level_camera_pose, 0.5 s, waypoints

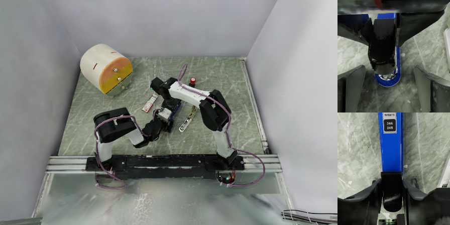R 20 883 474, 19 95 24, 84 -3 -54, 28. L 3 915 441, 51 27 81, 84 2 -54, 71. Camera 936, 1 89 46, 100 -1 0
R505721369519595524584497446028 L501729360551527581584502446071

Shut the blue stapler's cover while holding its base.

R503724365515597521585498447021 L500729361550528582585501447073
